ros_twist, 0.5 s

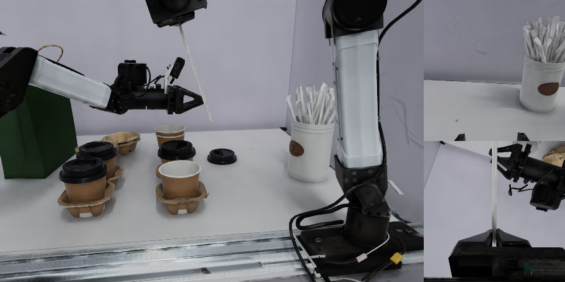R 267 -104 389, 93 -8 -36, -4 96 -29, 4. L 427 -158 194, 7 -100 -5, -100 -8 1, 36. Camera -395 -84 339, 94 -13 -31, -13 -99 0

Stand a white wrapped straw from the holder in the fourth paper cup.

right_twist: {linear: {x: -0.056, y: 0.092, z: -0.022}, angular: {x: 0.03, y: 0.08, z: 0.26}}
right_gripper: {position: 0.002}
left_twist: {linear: {x: 0.000, y: 0.000, z: 0.000}, angular: {x: 0.00, y: 0.00, z: 0.00}}
left_gripper: {position: 0.036}
